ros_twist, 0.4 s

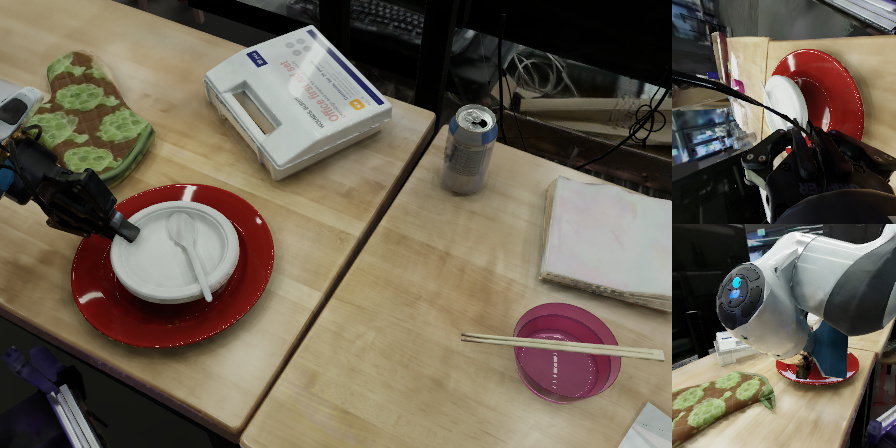R 254 310 61, 45 -65 -61, -37 49 -79, 16. Camera 142 -252 719, 39 48 -78, 78 -63 0

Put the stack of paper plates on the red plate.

twist: {linear: {x: -0.006, y: 0.012, z: -0.003}, angular: {x: 0.01, y: 0.01, z: 0.00}}
gripper: {position: 0.000}
